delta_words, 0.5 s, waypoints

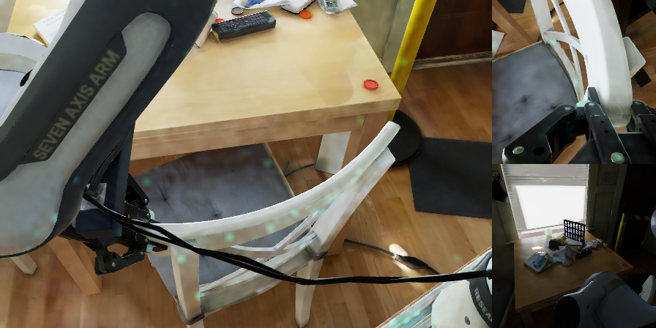R -121 518 296, 53 83 17, 2 19 -98, 22. Camera 651, 0 77 63, 100 0 0

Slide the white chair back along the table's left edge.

R left 78 up 32 away 37 tipaway 3 cw 7 tipright 1 close 22
